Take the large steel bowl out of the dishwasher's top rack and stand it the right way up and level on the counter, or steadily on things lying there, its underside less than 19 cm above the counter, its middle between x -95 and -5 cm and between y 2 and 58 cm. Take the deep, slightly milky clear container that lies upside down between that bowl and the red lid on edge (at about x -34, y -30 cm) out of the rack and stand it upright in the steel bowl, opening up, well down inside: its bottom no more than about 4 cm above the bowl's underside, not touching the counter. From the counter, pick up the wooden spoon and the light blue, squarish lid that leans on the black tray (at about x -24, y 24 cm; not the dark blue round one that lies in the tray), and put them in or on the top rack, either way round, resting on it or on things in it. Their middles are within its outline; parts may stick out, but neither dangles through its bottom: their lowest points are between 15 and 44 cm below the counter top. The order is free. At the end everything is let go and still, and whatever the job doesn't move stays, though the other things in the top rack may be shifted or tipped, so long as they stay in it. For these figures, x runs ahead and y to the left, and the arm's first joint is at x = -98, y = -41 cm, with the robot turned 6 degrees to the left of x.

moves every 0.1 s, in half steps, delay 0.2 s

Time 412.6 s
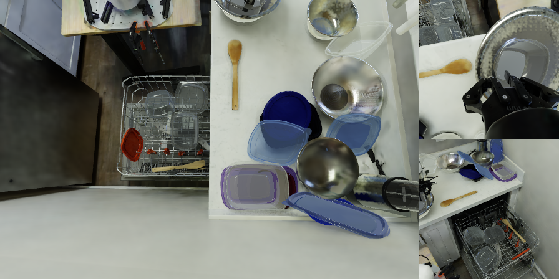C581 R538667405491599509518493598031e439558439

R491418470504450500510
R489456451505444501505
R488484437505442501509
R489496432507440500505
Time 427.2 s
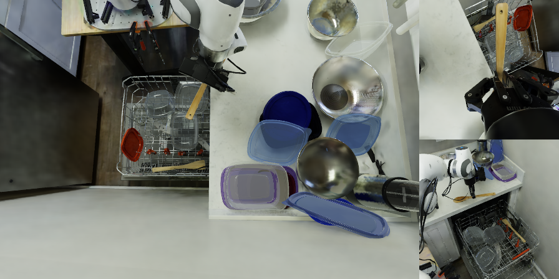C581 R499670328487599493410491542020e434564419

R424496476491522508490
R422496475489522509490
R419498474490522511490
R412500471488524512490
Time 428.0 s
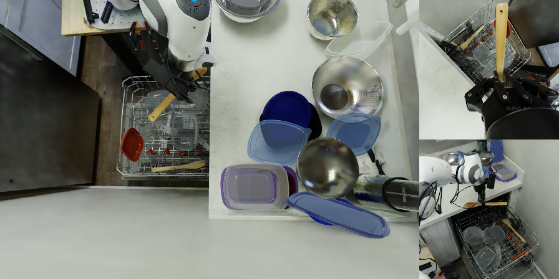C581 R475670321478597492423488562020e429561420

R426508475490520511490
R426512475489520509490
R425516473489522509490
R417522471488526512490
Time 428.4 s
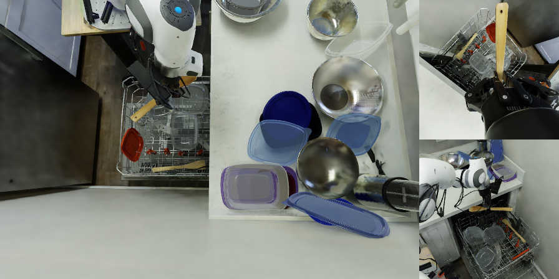C581 R463672318474596492431487571020e427560419

R431518474490520511490
R432526473490520511490
R431534472488522512490
R425542469488526512490
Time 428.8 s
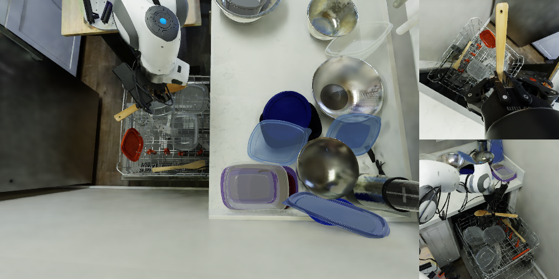C581 R451675316469595492441488579020e426560418

R437540470490520511490
R436546469490520511490
R436552469489522513490
R432560469489524513490e524532462
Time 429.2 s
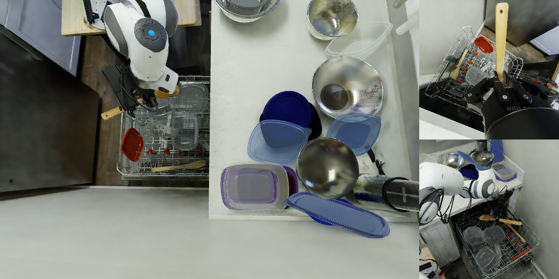C581 R440680314466594493451489586020e425561416

R445552471491520512490
R449560470489520513490
R453566473489522513490
R453574473489524513490
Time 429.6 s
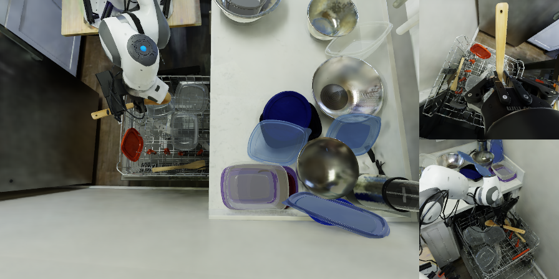C581 R430688312461592494462490592020e426564413

R461564475491518512490
R463570474491520512490
R464576472489522513490
R463584471489524513490
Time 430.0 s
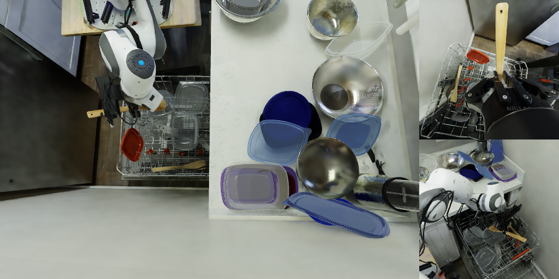C581 R422697312458591497474491596020e429568408

R471572468491518512490
R475580466491520512490
R477586467489522513490
R477596467489526513490
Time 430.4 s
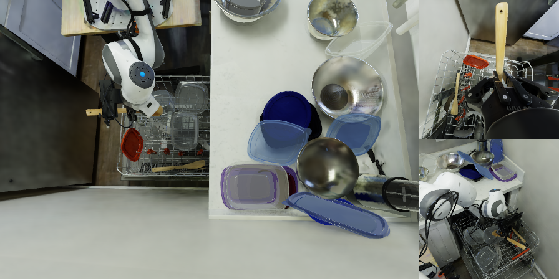C581 R416707312454589499485494599020e431574403

R483584468491520512490
R486590469495516510490
R488596470494514509490
R490604471494514509490
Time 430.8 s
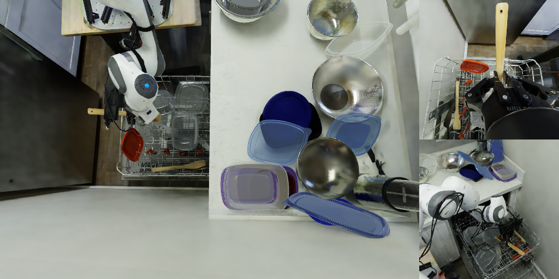C581 R412718312450586501497497600020e435581398

R492592472494512506490
R493598474496508505490
R496602474e521594461
R497612476e519600462
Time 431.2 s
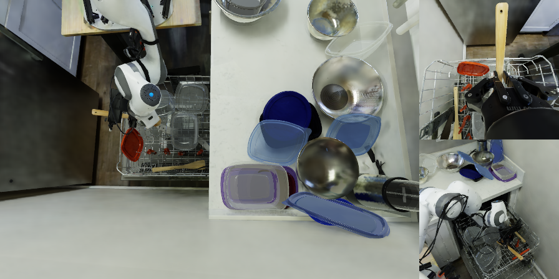C581 R409729311448585503503499600020e438590394

R498598478
R500596481
R505588481
R506580482
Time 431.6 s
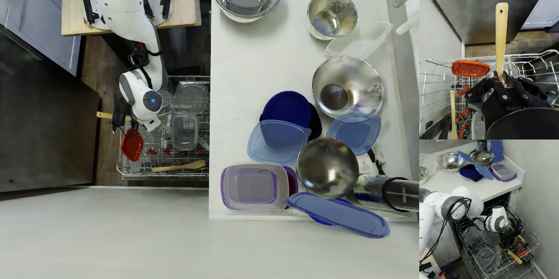C581 R408741311448585503505500600020e440599390

R506574482
R507564484
R508558486
R509554485
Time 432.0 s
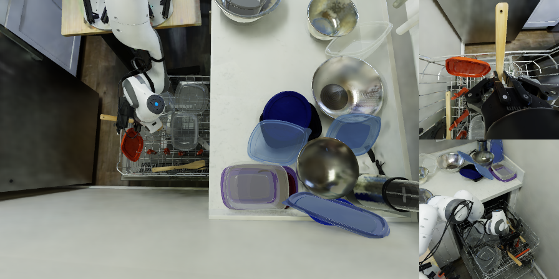C581 R407749311447585503504500600020e441606388

R509550488
R510550489
R511548491
R511548491
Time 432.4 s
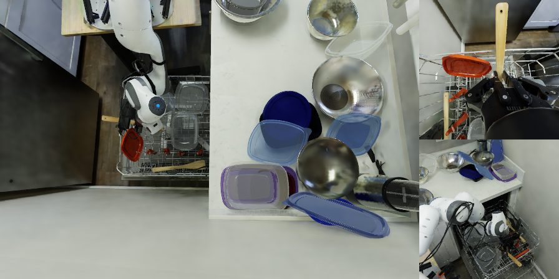C581 R407753310446584502504500600020e442610387

R511546491
R511542491
R512538493
R512534493
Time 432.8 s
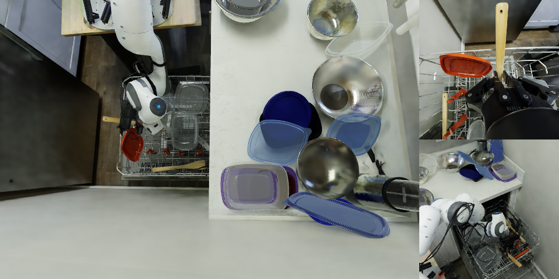C581 R407755310446584502504500600020e442612387

R513532494
R513532494
R513532494
R510528494
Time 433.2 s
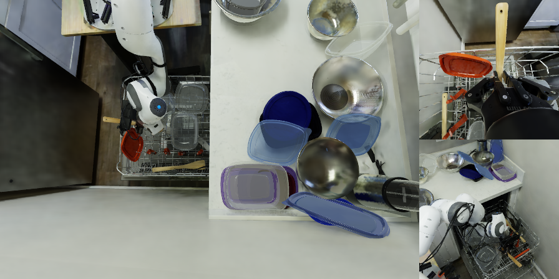C581 R407756310446584502504500600020e442613386

R506520494
R503508493
hold
hold
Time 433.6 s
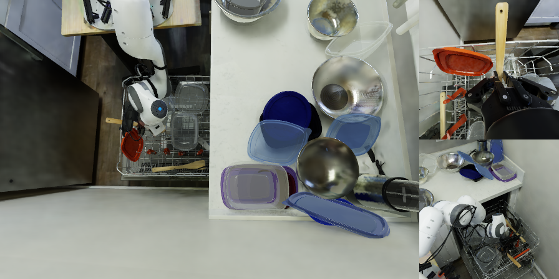C581 R408760309447585502505500600020e441615385

R499496505
R497496507
R497496507
R497496507
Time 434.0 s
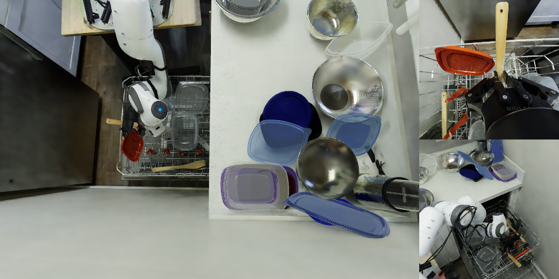C581 R409760308448585502505501600020e440616385

R498496504
R499496503
R499496503
hold
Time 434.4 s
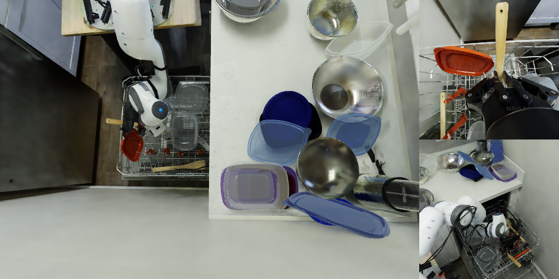C581 R408760309447585502505500600020e441616385

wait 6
R501498502500500500514
R501498502500500500513
R501498502500500500513
R501498502500500500506
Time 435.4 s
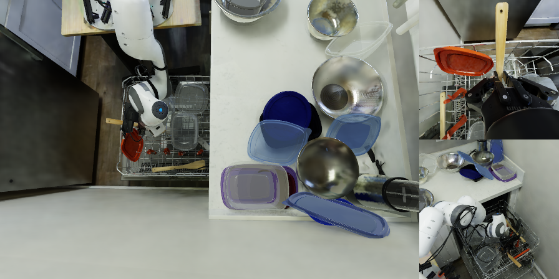C581 R408760309447584503505500600023e441616385

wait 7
R504484502
R508470502
R518438503
R525410503
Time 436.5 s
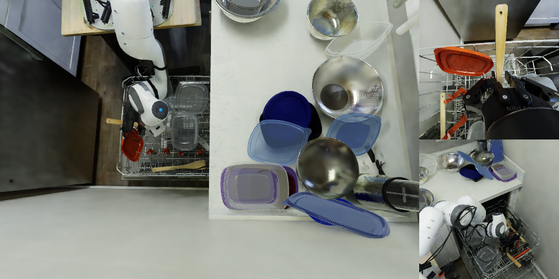C581 R409759309447585503505500600033e441615385

R535378507497498499507
R541356510493496497507
R546346514489496493508
R547342520485496491500e517366581
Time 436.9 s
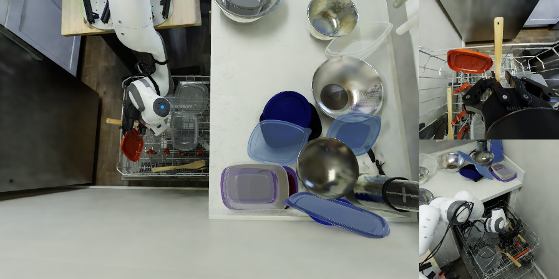C581 R413748308447585502504501600037e442606388

R551344523482496490506e512368589
R556350522478496487500
R565358522476494484507
R569362517475494482500
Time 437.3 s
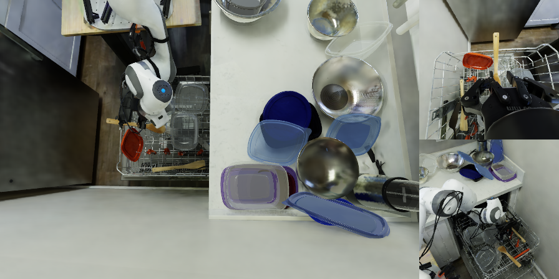C581 R421725309449586495502507600044e443589398

R574364514475494482500
R579366510475494482500
R588370510475492482500
R594374508473492483500
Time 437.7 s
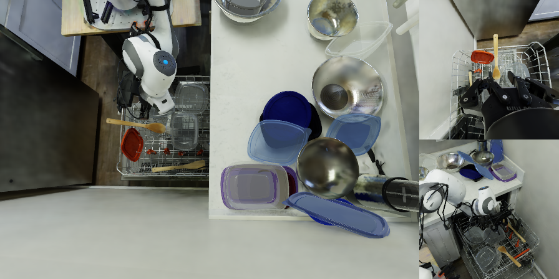C581 R433705312455588485501517598049e442573411

R601380509473494483500e472442578
R608386509475494482500
R615394507476494484500
R620398504476494484500
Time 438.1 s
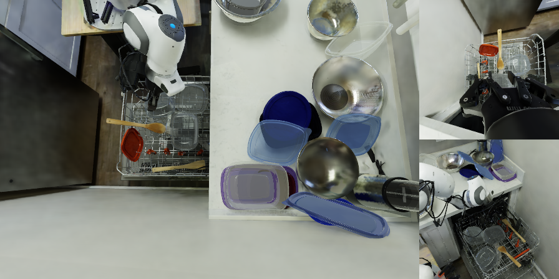C581 R447687313462588473499529596049e437563422

R620404502476496487500
R623406498476496487500
R613418490479498489500
R604426483480498491500
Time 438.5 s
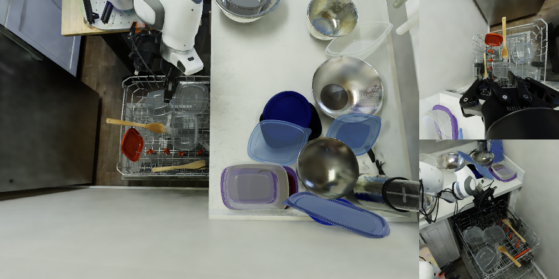C581 R466673316470588462499540592049e434558430

R596436477481498493500
R569452474484500496500
R572456472485500498500
R580458470484498496500
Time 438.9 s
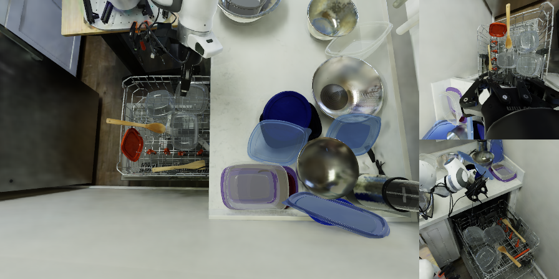C581 R482665318477586455500547588049e434557433

R593456469484498496500
R580466470485498498500
R586470469485498498500
R593474464483498499500
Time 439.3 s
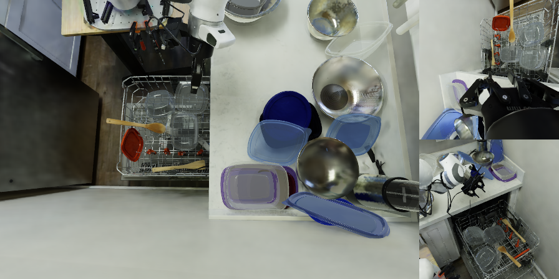C581 R491659318480584450501551586049e436557435

R604472463482498497500
R589478465483498499500
R595482463482498497500
R599484463482498497500
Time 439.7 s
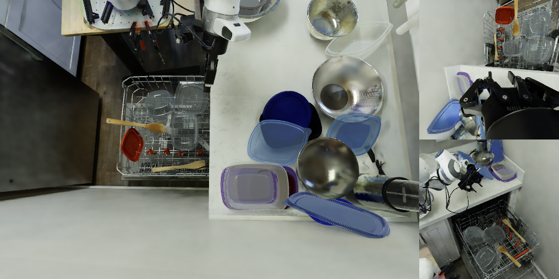C581 R502656317483582446501555583049e440559435

R612482460481498495500
R596486462484496496500
R600490460484496496500
R606492459482496494500
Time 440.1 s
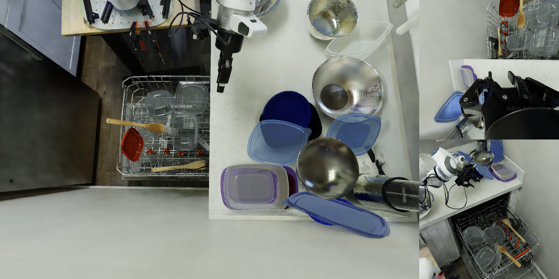C581 R513654315485579441502560580049e446563435

R617492457481496493500
R604496463484496493500
R607500460486496492500
R612504457486496492500
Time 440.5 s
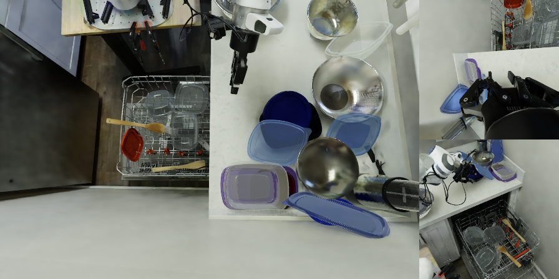C581 R523652312487576436503565576049e452567434

R622504451483494492500e577588481
R604506455486494492500
R605510450486494492500
R606512443483494492500
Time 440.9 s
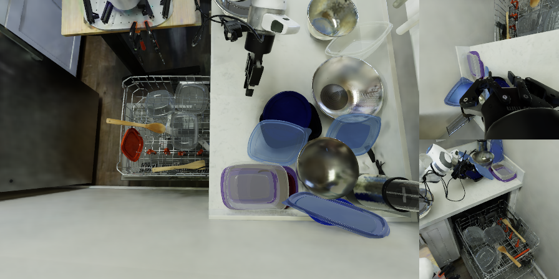C581 R535652310490573432504569572049e458573433

R606510440483494492500
R602512445483494492500
R595516449486492492500
R585518455487492494500
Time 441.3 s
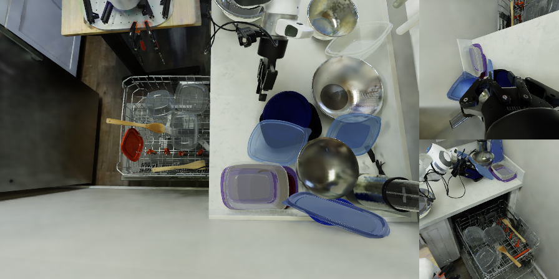C581 R545652305493569428506572569049e464581431

R574518460489492493500
R568518466491494494500
R562516471491492494500
R560516475492492495500
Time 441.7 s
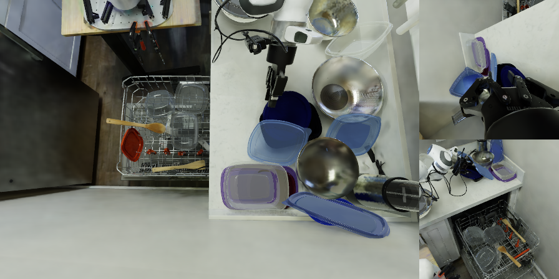C581 R551653301494565424507576565049e468589427

R555516478494492494500
R556518480494492494500
R552518482494492494500
R549518484497492495500
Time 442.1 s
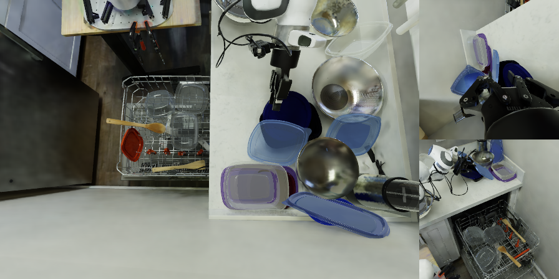C581 R555654298495563423507577563049e469593425

R545516489497494495500
R540516492498494497500
R536514494498494497500
R535516495498494497500
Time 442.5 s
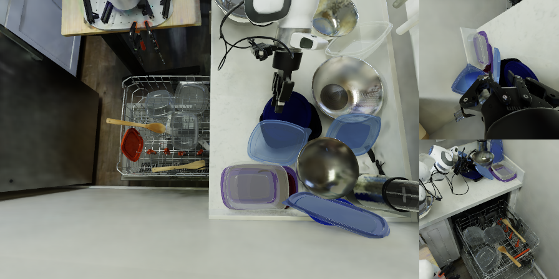C581 R556654297496562422508578562049e470596424

R533516496499494498500
R533512496499494498500
R528504497499494498500
R521494496499494498500
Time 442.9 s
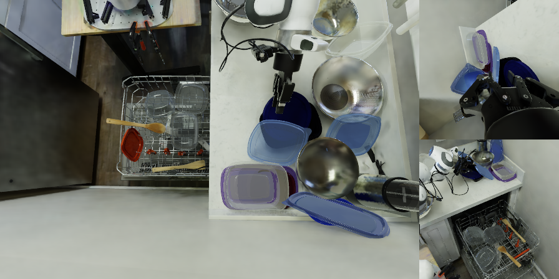C581 R558656296497562422509578562049e471598424

R512490497
R506488499
R501492502
hold
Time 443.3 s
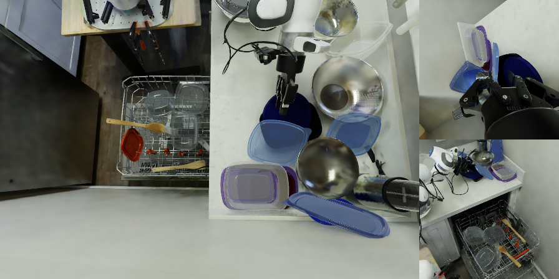C581 R561657296498561421508579561049e472601422

R498502504
R496502505
R495502503
R495502503
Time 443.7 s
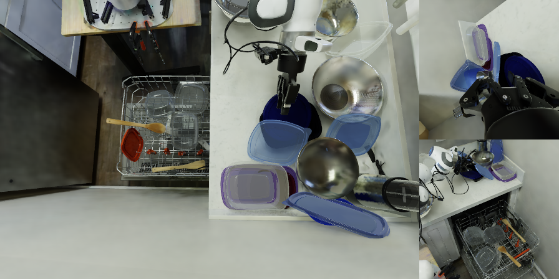C581 R562656295499561421508579561049e471601422

R495502503
R495502503
R495502503
R495500503
R496500505
R498498504
R498498504
R499498503
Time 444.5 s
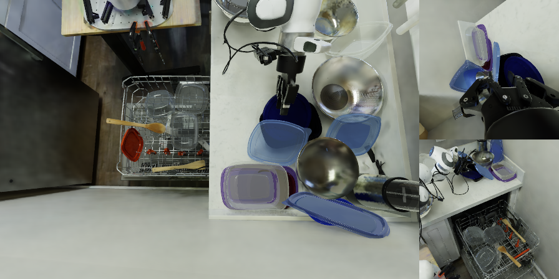C581 R561656295499562421508579561049e471601422

hold
hold
hold
hold
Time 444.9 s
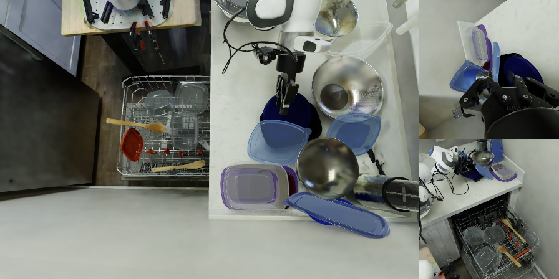C581 R561656296500562422508578562049e471600422

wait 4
R497512480
R499526463497500499500
R501540443
R505550431498498497500
R514548431497498495500
R521542438497496495500
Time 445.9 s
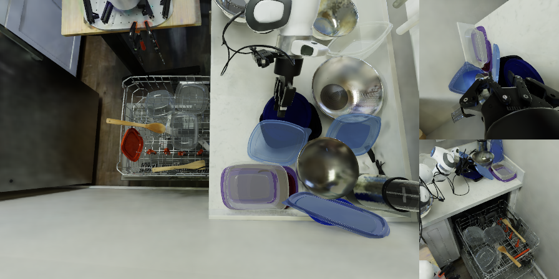C581 R559658293498562422508578562049e471602421

R525530452495496496500
R526522466496496498500
R523514477496498498488
R520512483496498498488
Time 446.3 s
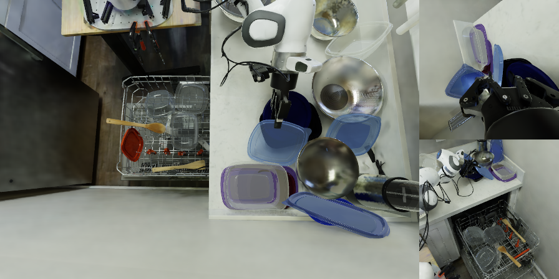C581 R558664286499562422508578562049e470609414

R513510487499500498473
R510508489499500498482
R509500495500500500463
R509492499500500500473
